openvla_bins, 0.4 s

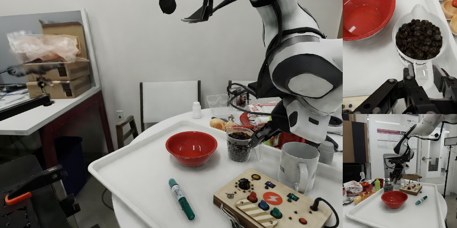R 241 81 611, -27 54 79, 85 -25 46, 26. Camera 412, -7 -92 -38

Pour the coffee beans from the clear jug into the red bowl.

118 92 110 114 131 119 0
